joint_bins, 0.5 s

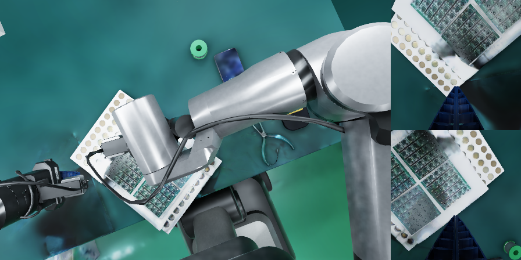R joints -90 -40 83 -108 106 -65 98, 338 29 156, 13 23 -96, 99 -10 11, 0. L joints -33 82 -37 -115 -94 -70 -24, 318 292 141, 5 -20 -98, -97 23 -10, 0. Camera 280 -117 741, 4 7 -100, -39 -92 -8

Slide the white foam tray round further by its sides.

128 126 126 125 123 126 132 0 127 128 129 131 131 128 139 0
